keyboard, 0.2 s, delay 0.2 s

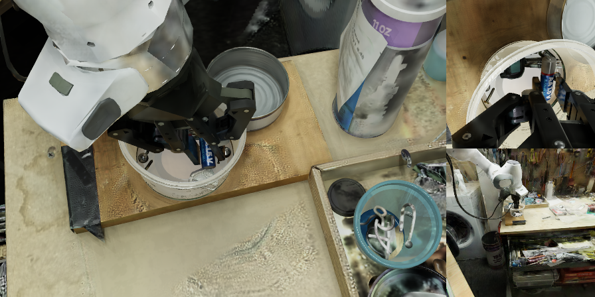R -15 517 264, 27 96 1, 96 -27 4, 22. Camera 562, 0 89 45, 100 0 0

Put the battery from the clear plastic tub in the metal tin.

> f1 x1
